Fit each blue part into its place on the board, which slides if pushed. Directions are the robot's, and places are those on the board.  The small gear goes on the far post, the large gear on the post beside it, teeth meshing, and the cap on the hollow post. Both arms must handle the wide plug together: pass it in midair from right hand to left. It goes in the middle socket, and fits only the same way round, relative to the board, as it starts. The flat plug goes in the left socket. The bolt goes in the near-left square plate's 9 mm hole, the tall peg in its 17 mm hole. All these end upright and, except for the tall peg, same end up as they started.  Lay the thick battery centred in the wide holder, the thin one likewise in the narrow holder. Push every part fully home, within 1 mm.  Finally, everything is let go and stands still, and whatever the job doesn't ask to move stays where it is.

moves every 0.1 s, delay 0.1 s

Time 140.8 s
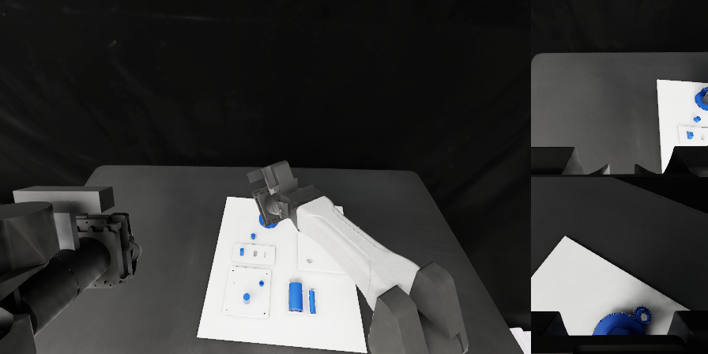C550 R507650335473582551589500546030 L442599290497564577600501503027

R500507499499500499490
R500506499
R500506499
R500503499
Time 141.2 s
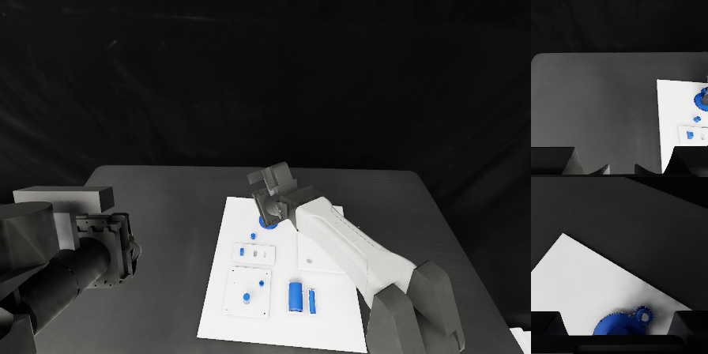C550 R507651335473582550589500546030 L442599290497564577600501503027

R500503499
R500503499
R500503499
R501504499
R500503499
R500503499
R501503499
R500503499
R500503499
R500503499
R500502500
R500500500
R500500500499500500521
R500499500499500500521
R499491501500500500515
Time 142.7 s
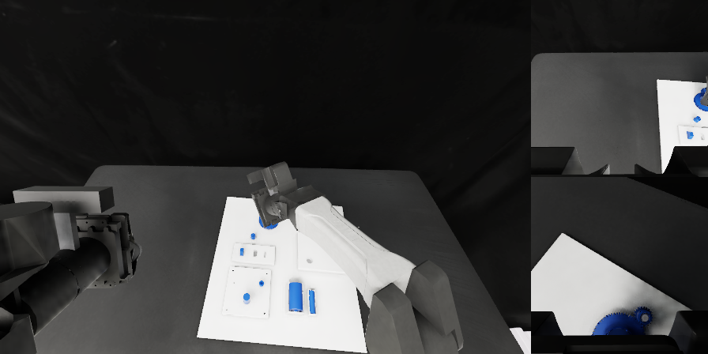C550 R507651335473582550588501547044 L442599290497564577600501503027

R499484502
R503473502502501501500
R507464503504501502500
R521465500511505503500
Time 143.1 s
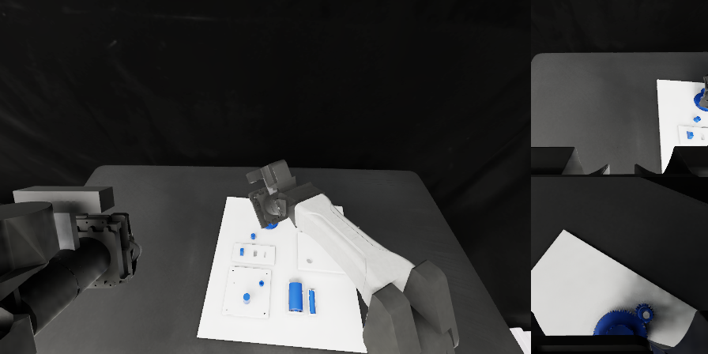C550 R507651334474584547588501547050 L442599290497564577600501503027

R534465498518509505500
R533465494515509504500
R538467492515511503500
R543472495519514504500
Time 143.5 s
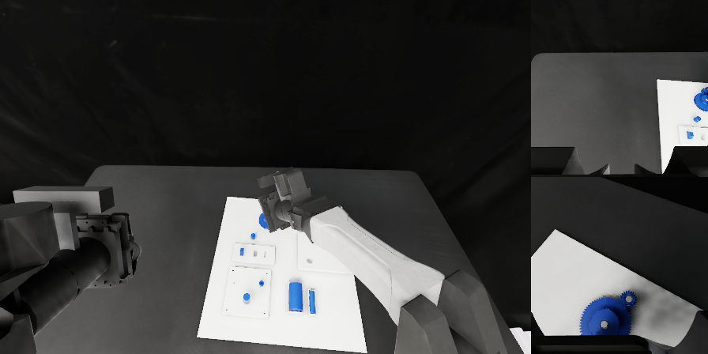C550 R514649333473577558590499543051 L442599290497564577600501503027

R537477490514512503500
R539479488513513503500
R540477490517514505500
R534477489514512505500
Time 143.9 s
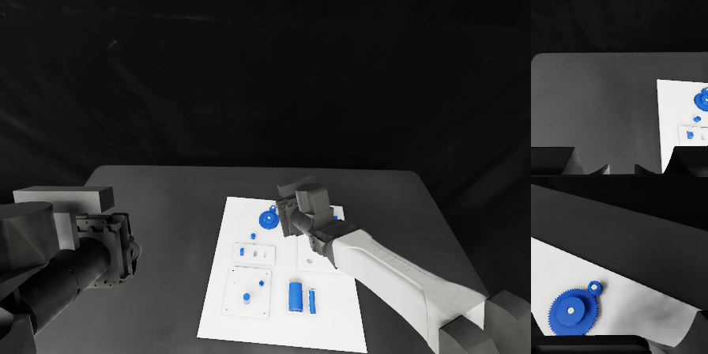C550 R525648332478566572594495533051 L442599290497564577600501503027

R538478488514513505482
R540478489518514506482
R534480488514512505495
R538483487513513505505
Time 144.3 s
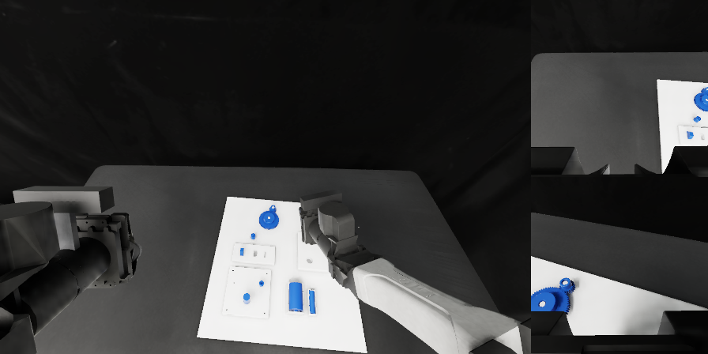C550 R538647329486551585598495520034 L442599290497564577600501503027

R537482489516513505500
R534482489514512505500
R532484489512511505500
R527483491512510505500
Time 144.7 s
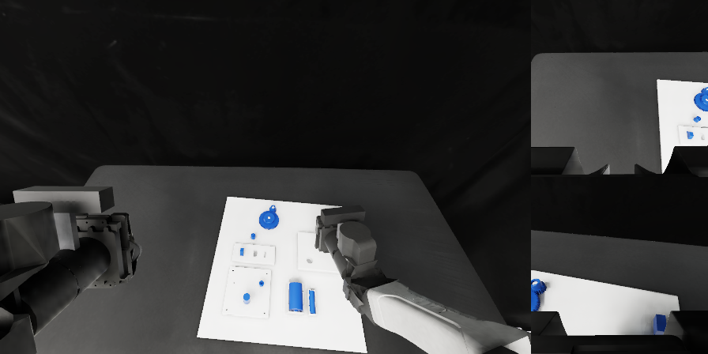C550 R546647327492540591599496510031 L442599290497564577600501503027

R525483491512509505500
R522484492510508504500
R516485493507506504500
R512489496505505503500
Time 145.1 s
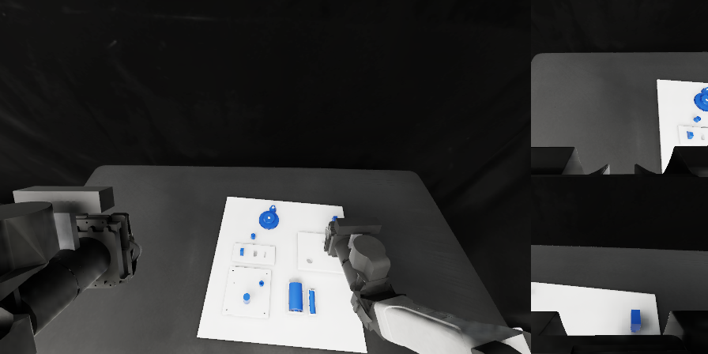C550 R553646325498531595600497503031 L442599290497564577600501503027

R510490499505504503500
R509493500505504503500
R510500499504504503500
R509505498502504503500
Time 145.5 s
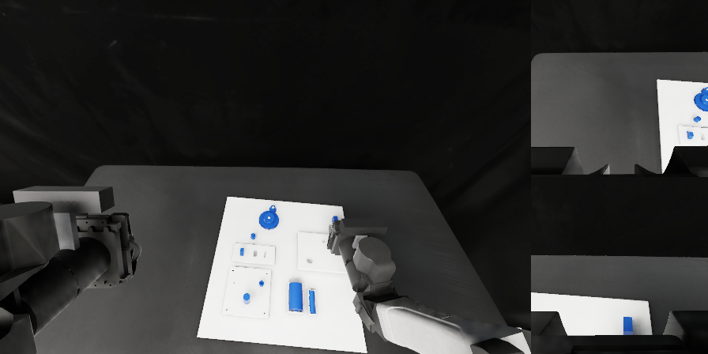C550 R555644327500525597600498501031 L442599290497564577600501503027

R509506497501504502500
R507502496501503502500
R506498496501503502500
R505497495501502502500
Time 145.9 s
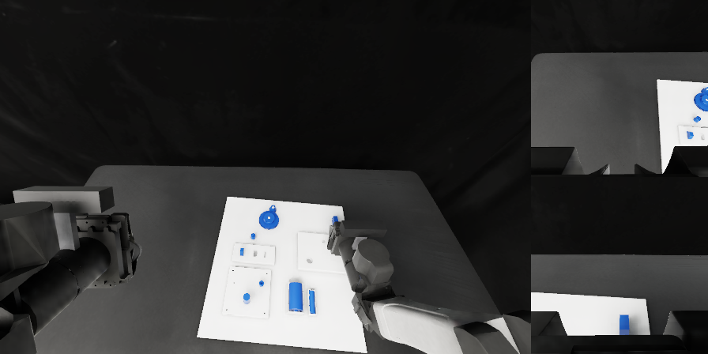C550 R556647327501524597600499500031 L442599290497564577600501503027

R505496495501502502500
R505497495501502502500
R504497495501502502500
R503495497501502502500
R502493499
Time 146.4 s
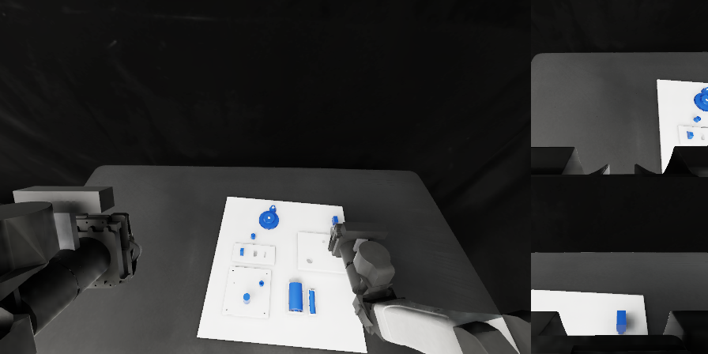C550 R557648326502525597600499498031 L442599290497564577600501503027

R501492500
R501492500
R500492501
R500493501
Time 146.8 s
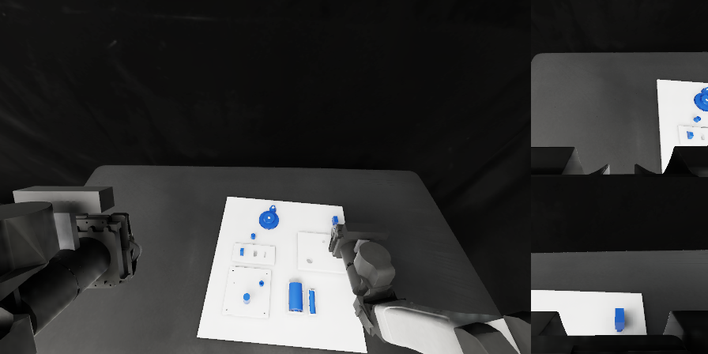C550 R558647326502525597600500497031 L442599290497564577600501503027

R500496501
hold
hold
hold
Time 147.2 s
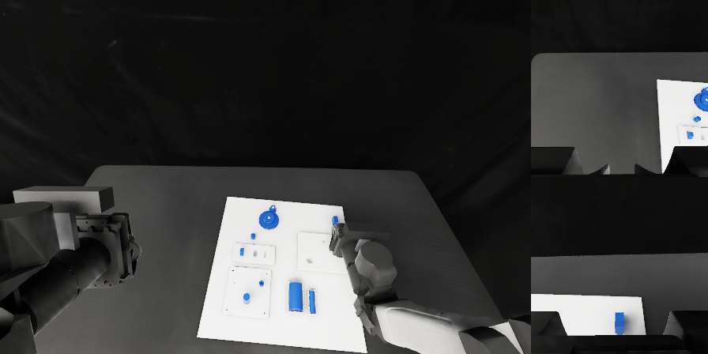C550 R558646326503524597600501497031 L442599290497564577600501503027

R500503506
R501506511
R501509515
R499510516
R497513514
R497512513
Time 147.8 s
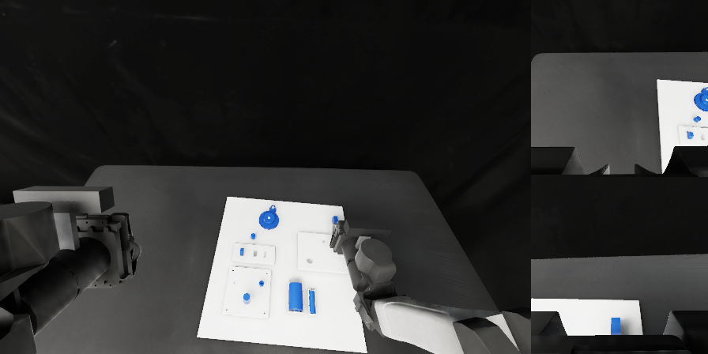C550 R559647328504523597600501496031 L442599290497564577600501503027

R497512513
R497512514
R496512514
R496511512
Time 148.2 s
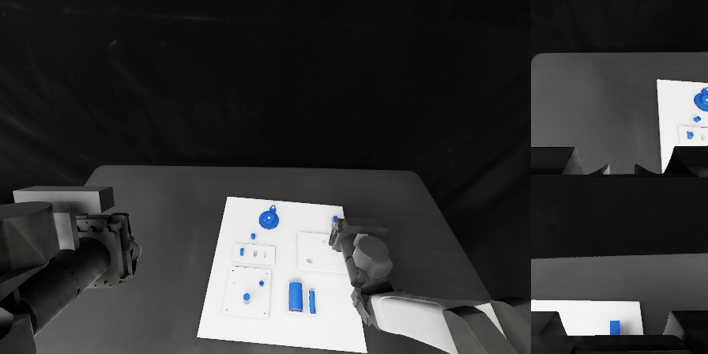C550 R559648331504523597600501495031 L442599290497564577600501503027

R496510509
R496508507
R496508507
R496508506
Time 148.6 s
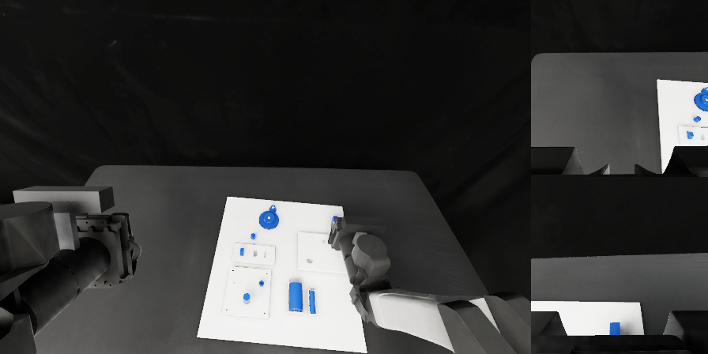C550 R559649332504523597600501495031 L442599290497564577600501503027

R496508506
R497507504
R498504503
R498501502
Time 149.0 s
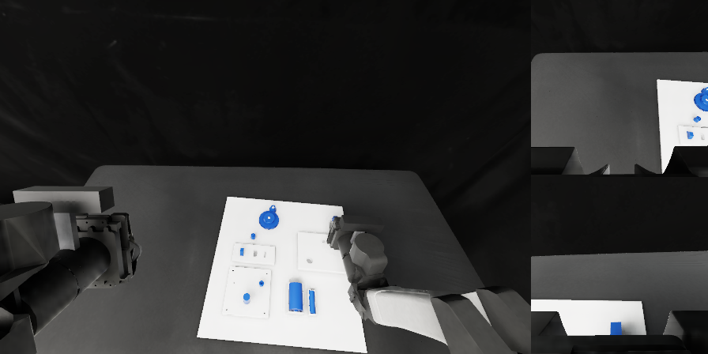C550 R559651333504524597600501496031 L442599290497564577600501503027

hold
hold
hold
hold
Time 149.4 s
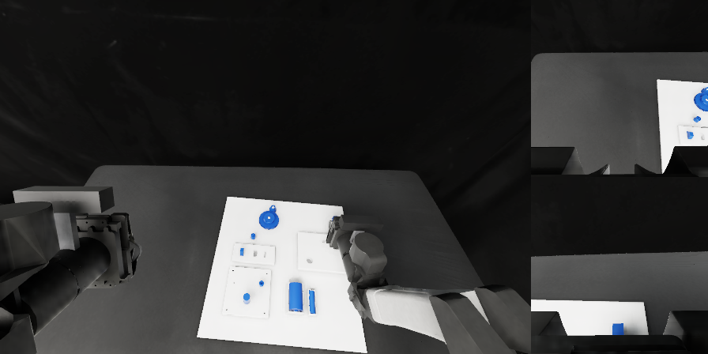C550 R558651333503524597600501497031 L442599290497564577600501503027

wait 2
R500500500501500500474
R500500500500500500474
R500501499500500500488
hold
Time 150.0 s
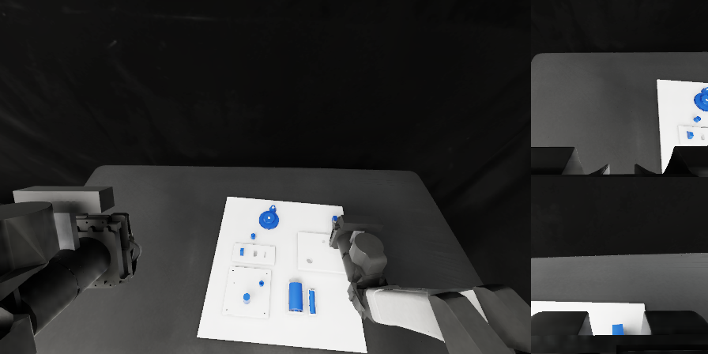C550 R558651334503523597600501497010 L442599290497564577600501503027

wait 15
R500491498
R499480496
R495466491
R491453488
R490447489505500501491
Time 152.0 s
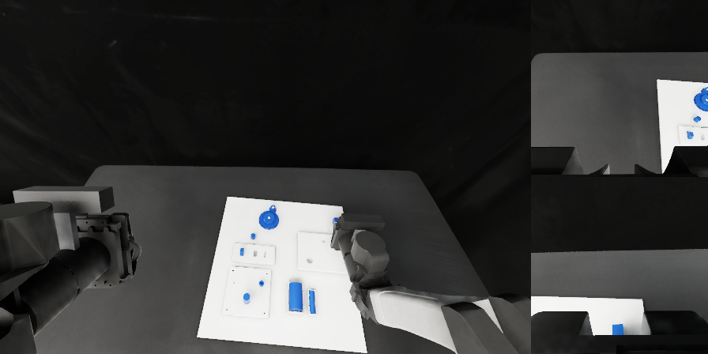C550 R558649331503528596600500497010 L442599290497564577600501503027

R481456482506500501491 L508503501498500500513
R476472473504501501491 L515506502496500500513
R474486466 L520508504494500500506
R475490465501503502491 L528511507492500500500
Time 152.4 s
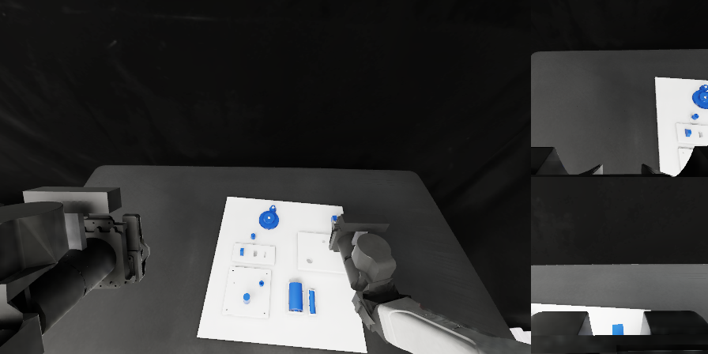C550 R551639325500524597600499500010 L445601290498566575600502501041

R477488466502504503491 L533510510491500500500
R478488466503505503491 L538509511491500500500
R487488477503505503491 L525504509495498500500
R488489478503505503491 L525505509495497500500
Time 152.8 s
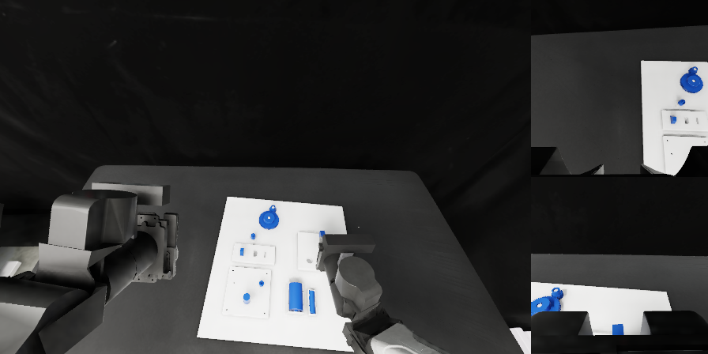C550 R541639314499525597600498502010 L456607291501575566600502497040

R486489475503506503491 L528506509493497500500
R479489469503505504491 L538509512492499499500
R486488477503505504491 L529508510494499499500
R487489480503506504491 L529508509494498499500
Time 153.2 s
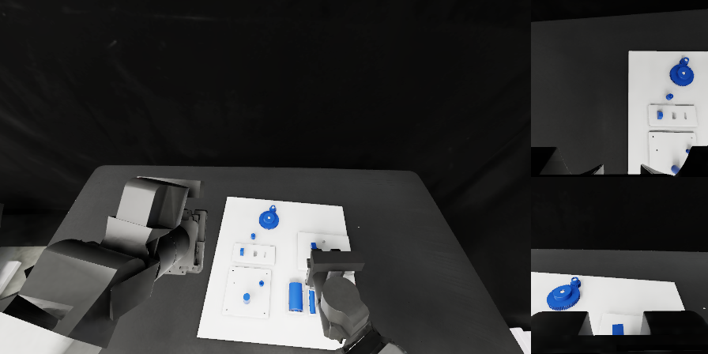C550 R534639306499525597600498502010 L466610293501581559600503495040

R482491480502506504491 L532507509493498500500
R474492475502505504491 L540510512492499499500
R482490482503506504491 L531509510494499499500
R481488490504508505491 L530510509493499499500
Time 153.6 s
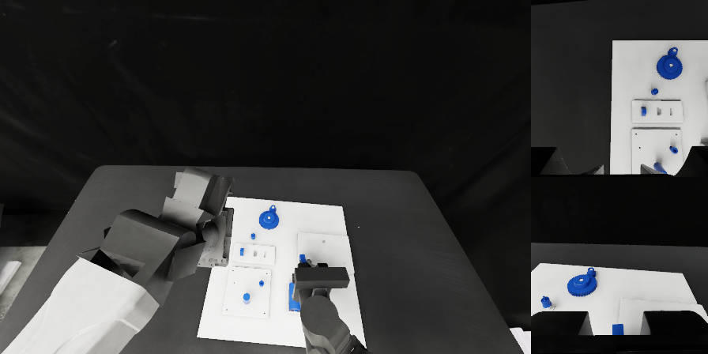C550 R525640297499526597600498502010 L477615295501587549600502494040

R476490496503509504491 L534509509492499499500
R465490498503508505491 L543511512492500499500
R472489500504507505491 L534511509494500499500
R478488502504507506491 L534512506494500499500
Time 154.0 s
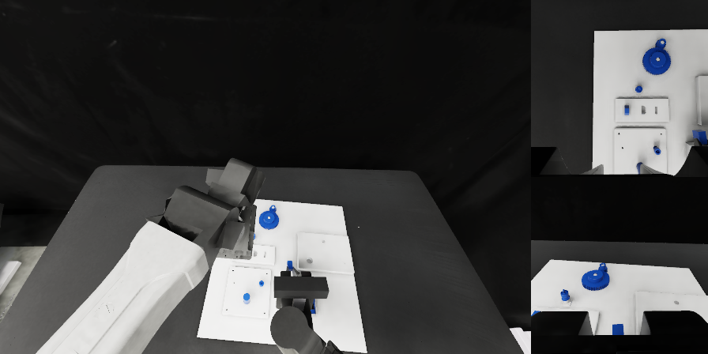C550 R517641295503526597600497498010 L488619298501591541600503492040

R480490504503507505491 L536511505493500498500
R478491505503506505491 L540512507494500498500
R483489504504504505491 L539514503495500498500
R490489503503504505491 L533513499496499498500
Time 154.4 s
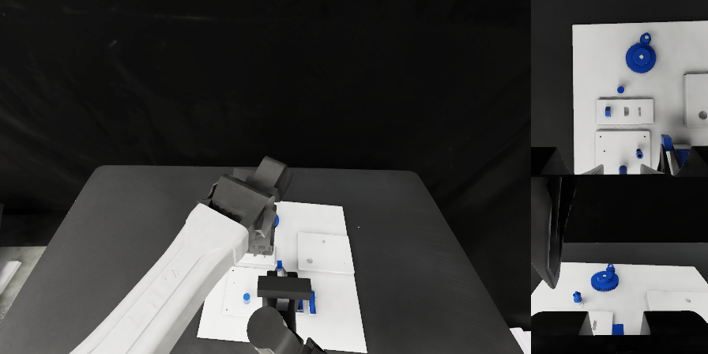C550 R512641295506525597600497494010 L496622299500594535600504491040

R495489503503503504491 L529510498498499498500
R494489503503503504491 L524507499
R493489502503502504491 L520507499
R493489502503502504491 L518507499
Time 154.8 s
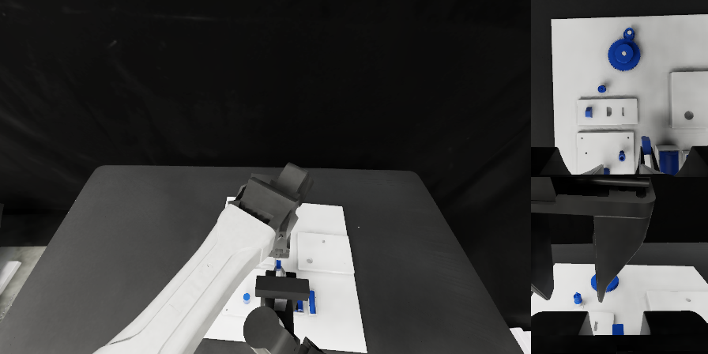C550 R512641296508525597600498493010 L503625298501594533600503491040

R494491502502501503491 L516507499
R497494501 L516507499
R499497500 L515506499
L515506500
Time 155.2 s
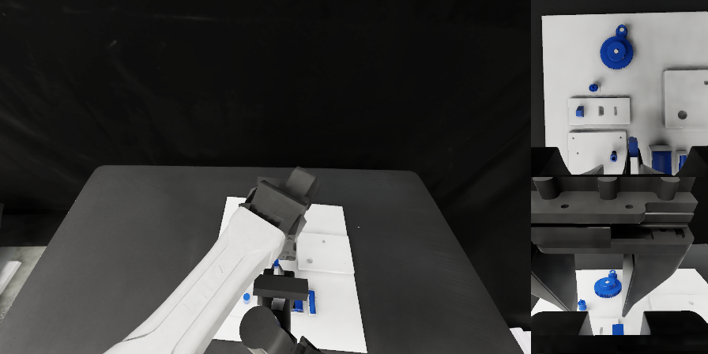C550 R510639296508523597600501491010 L506626298501595533600502491040

L514506500
L511506500
L508504500
L507504501
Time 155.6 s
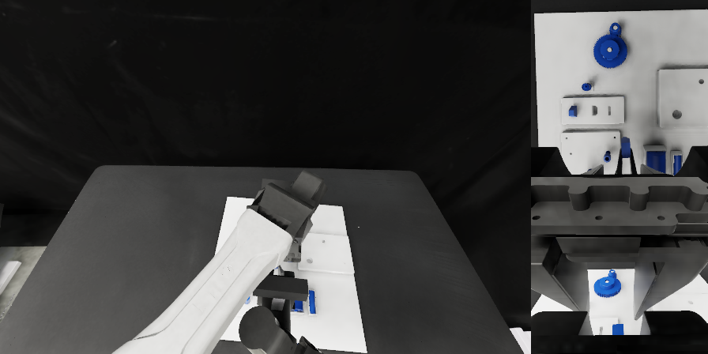C550 R510639296508523597600500491010 L509627297501595532600501491040

L506503502
L506503502
L506503502
L505503500
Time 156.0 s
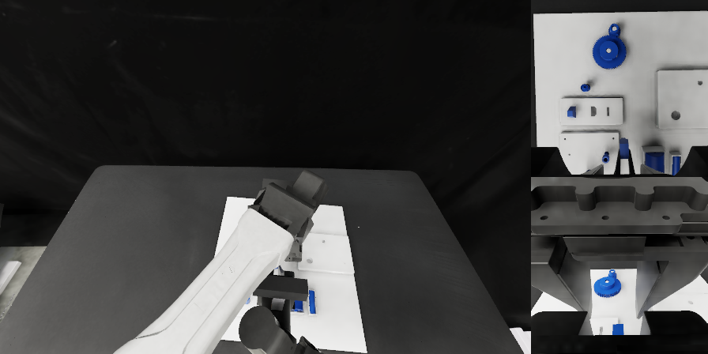C550 R510639296508523597600500491010 L509627298502595533600501492040

L503502500
hold
hold
hold
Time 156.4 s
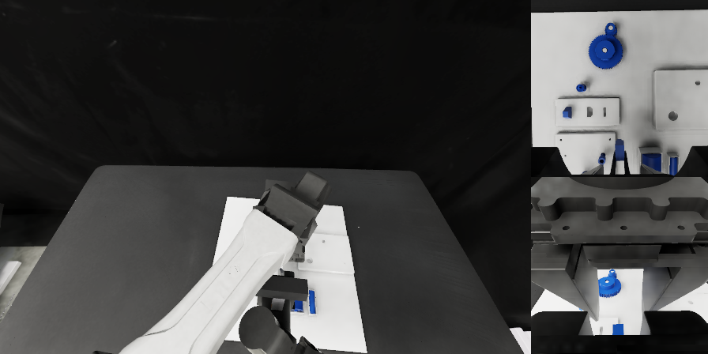C550 R510639296508523597600500491010 L511628298502595533600501492040

hold
hold
L498509502499500499500
L498515503498500499500
L497517503
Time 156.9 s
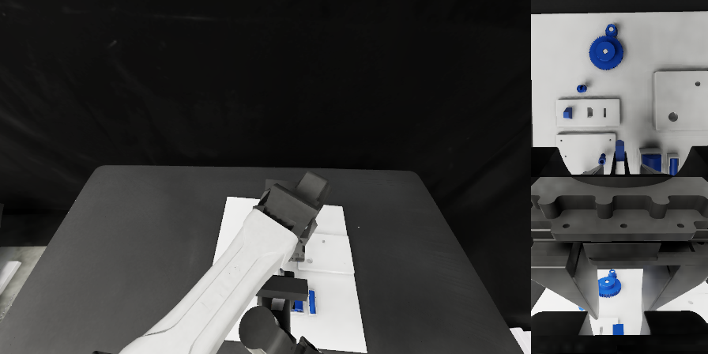C550 R510639296508523597600500491010 L511628298502594534600501492040

L496522499495500500500
L496523499495500500500
L495522499496500500500
L494519498496500500500
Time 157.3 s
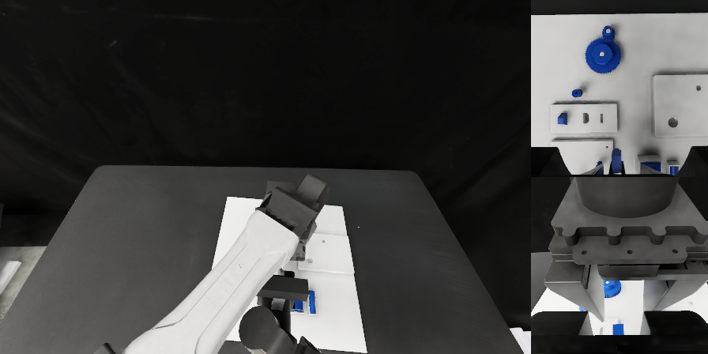C550 R510638296508523597600501491010 L512631299502594534600501492040

L494517498496500500500
L494517499496500500500
L494518500497500500500
L494519499496500500500
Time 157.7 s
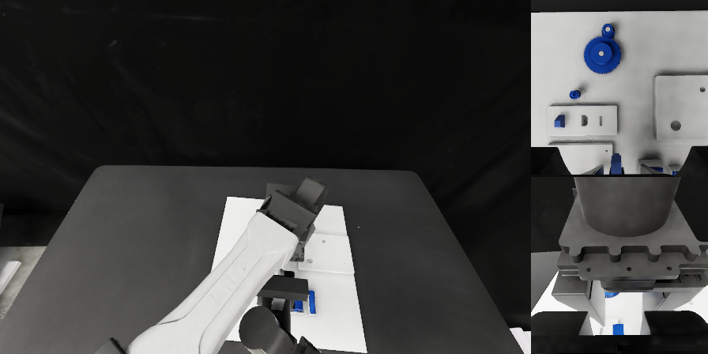C550 R510638296508523597600501491010 L512634300502594534600501492040

L493516497496500500500
L494513497496500500500
L494511497496500500500
L494509498497500500500
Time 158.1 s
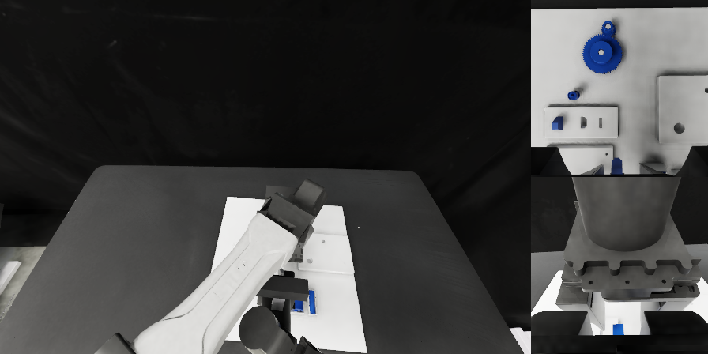C550 R510638296508523597600501491010 L512636300502594533600501492040

L494509498497500500500
L494509498497500500500
L495507498
L498504498
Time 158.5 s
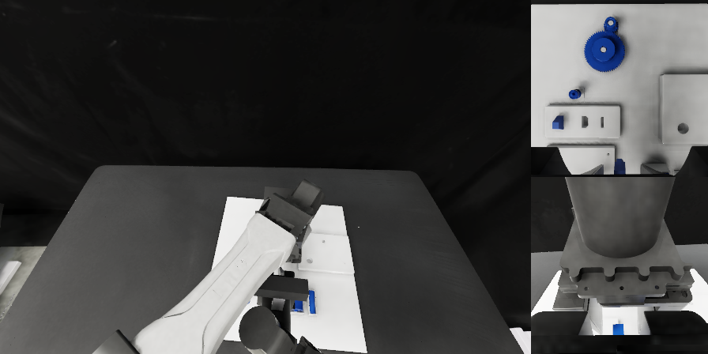C550 R510638296508523597600501491010 L510637300501595531600501493040

L500502499
hold
hold
hold
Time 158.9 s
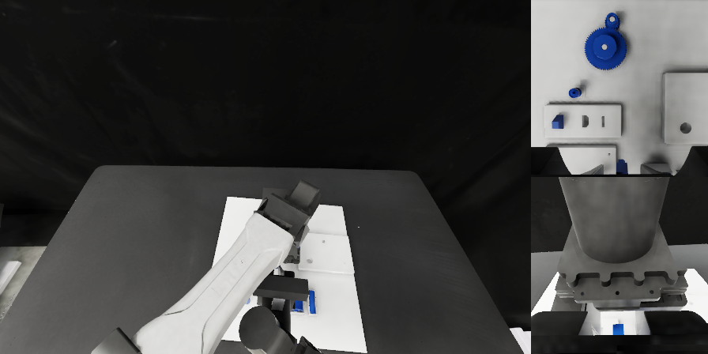C550 R510638296508523597600501491010 L510638300502595531600501493040

hold
L500500500500501500465
L500500500500500500465
L500500500500500500480
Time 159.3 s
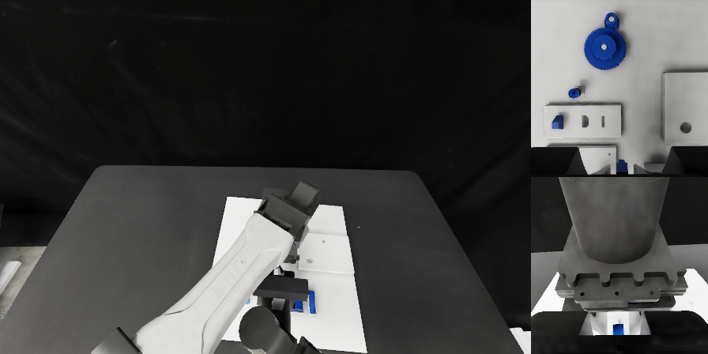C550 R510638296508523597600501491010 L510638300502595531600501492017

hold
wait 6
R500500500500500501521
R500500500500500501521
R500500501500500500519
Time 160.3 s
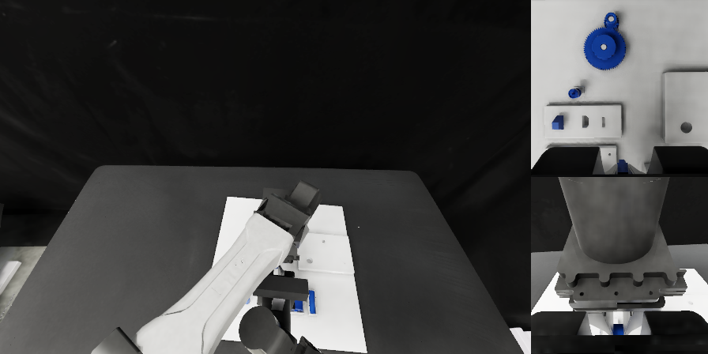C550 R510638296508523597600501491021 L510638300502595531600501492009

hold
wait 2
R501498489
R501495478
R510489470498500500500
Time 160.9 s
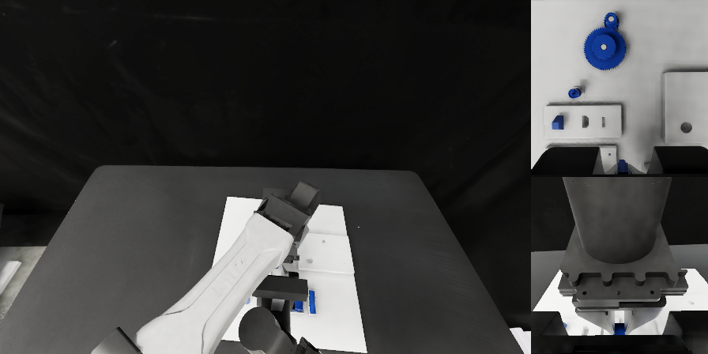C550 R509638295507523597600500493031 L510638300502595531600501492009

R523486468496501500500
R537485481494502500500
R540485494494502501500
R540487500492500501500
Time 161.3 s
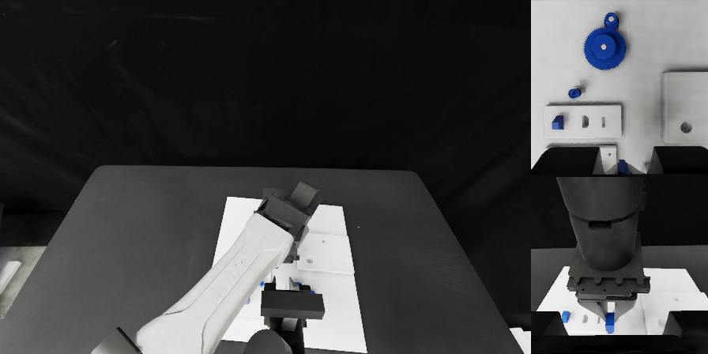C550 R514629287505527596600500495031 L510638300502595531600501492009

R530500501492499499500
R527501500491497499500
R530500500489495497500
R535492503489495498500
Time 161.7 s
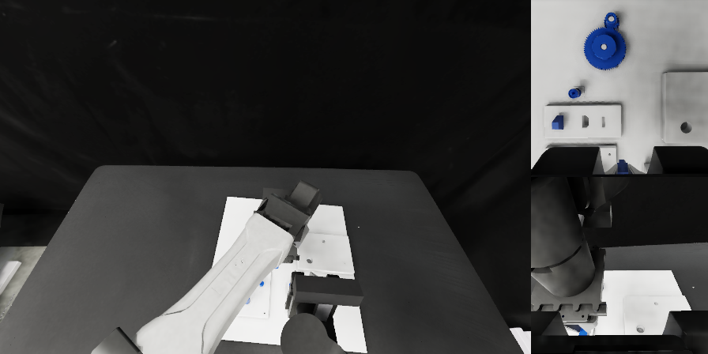C550 R525624287505534594600501494031 L510638300502595531600501492009

R522490504493495500500
R518486505494494500500 L496501503500500501491
R522486504491494499500 L491502507499500502491
R530482506490494499500 L487503511499500503491
